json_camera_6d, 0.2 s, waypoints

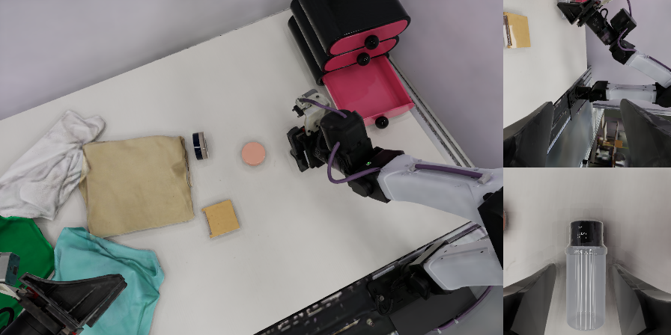R 121 -54 787, -43 -38 82, 83 -52 19, 57. L -208 174 508, 56 -66 49, 27 -41 -87, 63. Camera 751, 0 -32 -95
{"right": {"position": [0.121, -0.054, 0.787], "rotation": [-0.358, -0.760, -0.543, 0.830, -0.525, 0.187], "gripper": 0.057}, "left": {"position": [-0.208, 0.174, 0.508], "rotation": [-0.779, -0.625, 0.051, 0.272, -0.410, -0.870], "gripper": 0.063}}

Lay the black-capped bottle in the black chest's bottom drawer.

{"right": {"position": [0.122, -0.052, 0.787], "rotation": [-0.370, -0.760, -0.535, 0.825, -0.534, 0.188], "gripper": 0.058}, "left": {"position": [-0.208, 0.174, 0.508], "rotation": [-0.779, -0.625, 0.051, 0.272, -0.410, -0.870], "gripper": 0.064}}
